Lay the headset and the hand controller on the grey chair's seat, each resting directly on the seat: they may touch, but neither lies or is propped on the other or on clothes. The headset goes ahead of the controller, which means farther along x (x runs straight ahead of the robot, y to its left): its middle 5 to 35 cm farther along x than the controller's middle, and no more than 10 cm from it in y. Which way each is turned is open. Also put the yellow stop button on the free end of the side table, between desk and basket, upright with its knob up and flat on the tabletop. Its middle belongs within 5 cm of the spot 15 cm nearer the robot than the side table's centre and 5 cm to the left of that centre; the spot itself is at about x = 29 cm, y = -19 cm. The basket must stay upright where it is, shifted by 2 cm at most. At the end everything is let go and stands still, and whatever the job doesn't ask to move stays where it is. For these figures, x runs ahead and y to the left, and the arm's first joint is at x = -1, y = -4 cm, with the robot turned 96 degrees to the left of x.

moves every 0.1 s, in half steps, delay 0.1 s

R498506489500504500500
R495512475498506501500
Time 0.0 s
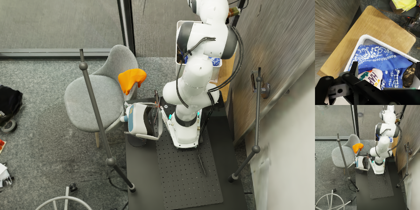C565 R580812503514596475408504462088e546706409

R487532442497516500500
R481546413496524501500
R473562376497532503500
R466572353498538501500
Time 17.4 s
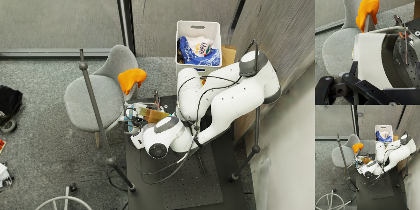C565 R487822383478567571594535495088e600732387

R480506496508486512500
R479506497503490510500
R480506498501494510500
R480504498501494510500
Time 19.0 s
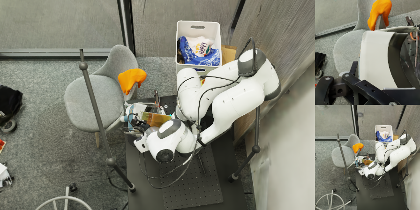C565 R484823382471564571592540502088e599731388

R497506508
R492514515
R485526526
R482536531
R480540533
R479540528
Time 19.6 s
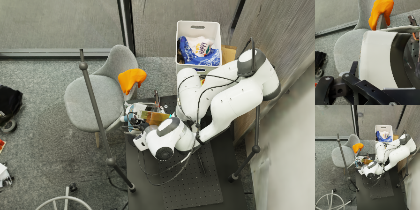C565 R482827386470564571592540503088e598730387

R480540525
R479540521
R483536517
R486532515
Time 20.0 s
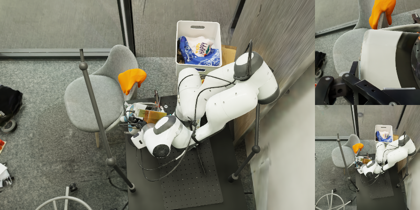C565 R479832389470564571592540503088e595728382

R492522509
R495512504
R497506503
R496502501
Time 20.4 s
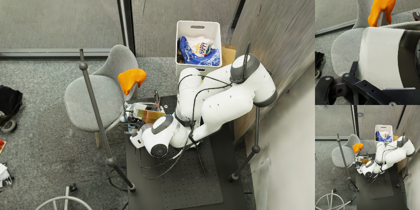C565 R479835390471564571592539503088e591726379

R496502501
R496502501
R496502501
hold
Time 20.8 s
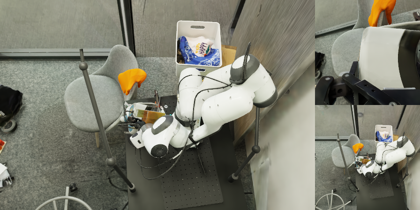C565 R478835391470564571592540503088e591726378

hold
hold
R500498494
R500498497
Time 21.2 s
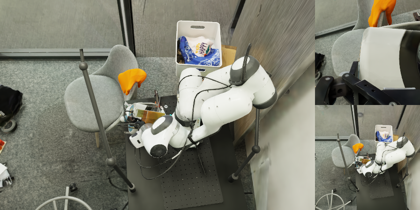C565 R478835391471563571592540502088e591726377

hold
hold
hold
R503498500500500500460
R501498502500500500460
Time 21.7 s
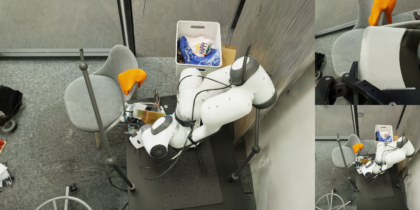C565 R478835390471564571592540502085e590726377

R500498500500500500460
R500498500500500500460
R500498500500500500460
hold
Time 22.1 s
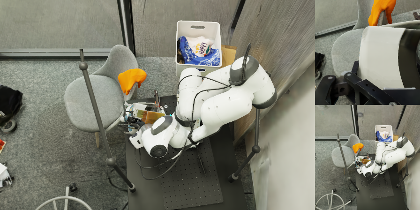C565 R478835390471563572592540503084e590725377

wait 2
R499484498
R497470497
R480438507496500495490
R463408516492500491490
R421408552482498479490
R387420583474498470490
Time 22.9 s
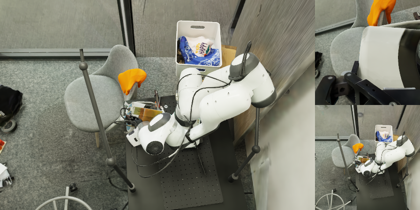C565 R474829392474569568594535500084e587723377

R364442611470498462490
R353464623465498459490
R350496620466498458490
R345518611469496461490
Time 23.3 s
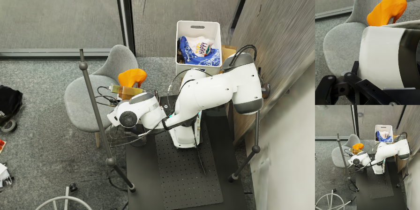C565 R456821411488580558598519495084e570716374

R343546603474494467490
R340564600478492474490
R345582596486490480490
R347594594491490487490
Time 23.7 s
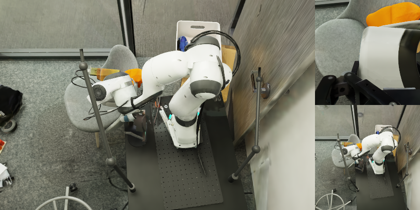C565 R437828430500585552600503495084e536707388

R350602589498492494490
R351606588500494497490
R357606591505496496490
R359602597507496496490
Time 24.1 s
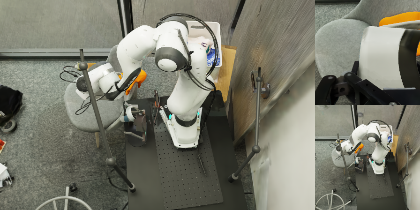C565 R418844445500586552600501499084e510713413

R357600601510496497490
R356596599513494497490
R361600596514494498490
R366604593516494497490
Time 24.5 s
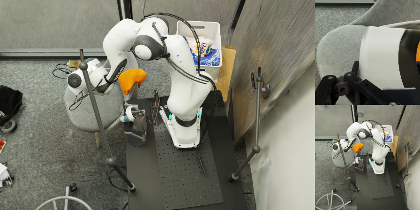C565 R404859461500584554600500501084e494727429

R381618586517494498490
R393628584517494498490
R414642571517494498490
R428650564516496500490
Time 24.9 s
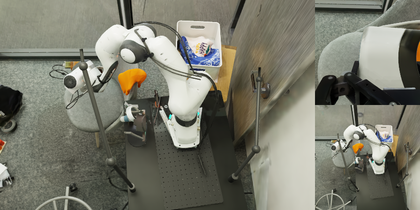C565 R391883477500581559600498502084e479751438

R445656550514496501490
R456658541513494502490
R462654532511494504490
R465650530511494504490
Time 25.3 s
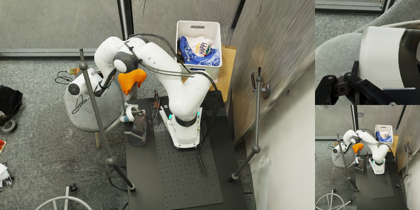C565 R391911485502578563600496502084e471774439

R465630527511494504490
R460614524511492507490
R456586519511492507490
R452562515509492508490
